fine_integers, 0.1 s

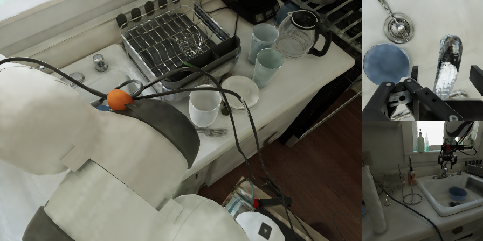R 665 56 153, -1 0 -100, 67 74 -1, 68. Camera 106 34 816, 28 -36 -89, -78 -63 0
66488,5572,15297,-11203,-29203,89,6759

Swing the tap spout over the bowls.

64654,2961,12745,-9294,-30046,24,6844
